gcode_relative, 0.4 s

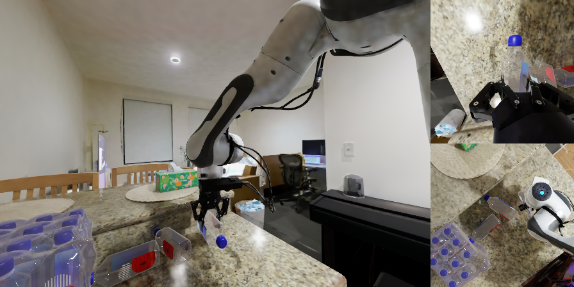R 511 -28 84, -3 0 -100, 39 92 -1, 53. Camera 113 328 363, 72 -70 2, -70 -72 -2

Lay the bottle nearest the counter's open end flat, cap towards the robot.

G91 G1 X-69.7 Y-13.8 Z-3.2 A0.1 B-0.2 C20.3 S36.1
